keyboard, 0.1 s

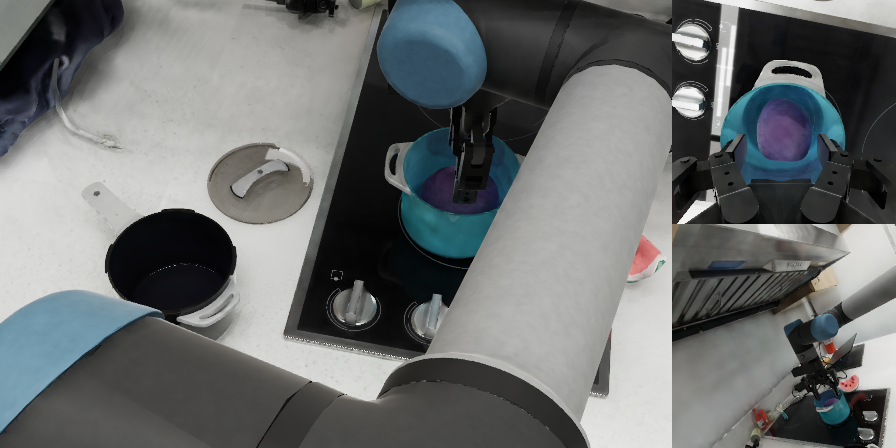R 124 687 614, 0 100 0, 2 0 100, 63. Camera 777, 0 79 62, 100 0 0

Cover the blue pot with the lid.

> d12 r12 s4 e2 x1
